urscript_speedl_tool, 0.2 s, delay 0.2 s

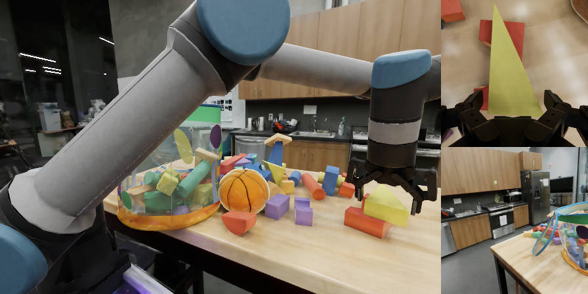R 352 216 430, 18 97 18, 70 0 -71, 85. Camera 284, 0 19 98, 100 2 0

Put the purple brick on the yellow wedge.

speedl(in_tool([0.002, -0.050, -0.094, 0.00, 0.00, 0.00]), a=5)
rq_move(0)
